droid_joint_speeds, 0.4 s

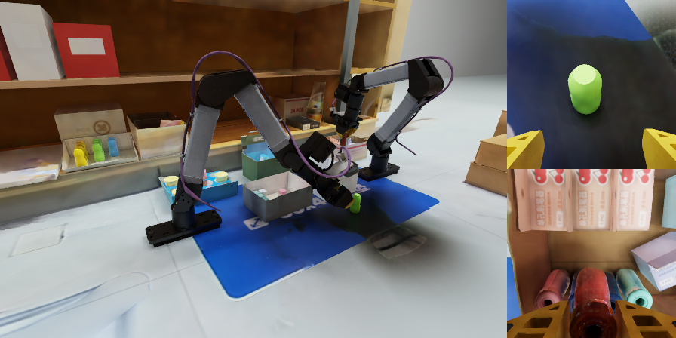R joints 2 61 46 -62 0 0, 195 -394 121, 22 0 -98, 4 -100 1, 25. L joints -108 107 51 18 1 0, -146 -47 60, -25 -74 -62, -95 31 1, 59. Camera -624 524 449, 81 -44 -39, -48 -88 0

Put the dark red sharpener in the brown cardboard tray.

[-0.01, 0.09, -0.24, 0.30, -0.01, -0.02, 0.76, 0.00, -0.01, -0.02, 0.01, 0.00, 0.00, 0.38]
